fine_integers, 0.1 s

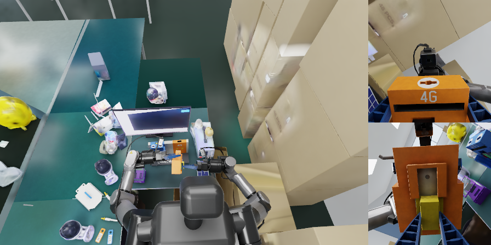R 352 15 280, 6 100 2, 47 -1 -88, 24. L 415 46 315, 6 -100 3, -50 0 87, 84. Camera -94 36 1450, 55 -3 -83, -5 -100 0
35214,1477,27956,-15329,-3357,-4372,2360,41461,4558,31506,15170,-3595,4598,8398

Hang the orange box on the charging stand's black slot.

35764,1330,28176,-15314,-3167,-4544,655,41227,4561,31368,15178,-3639,4513,6620
